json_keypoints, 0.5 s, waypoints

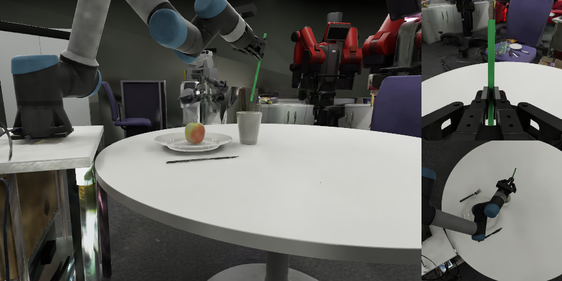R 685 -65 307, 80 50 -34, 53 -85 0, 5. Camera 237 -889 180, 31 93 -19, 95 -32 0
{"arm": {"points": [589.8, -125.3, 348.1, 678.5, -54.6, 306.9, 692.0, -76.1, 306.9]}}

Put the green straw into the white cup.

{"arm": {"points": [581.9, -130.5, 270.6, 671.8, -62.0, 229.2, 682.6, -79.1, 229.1]}}
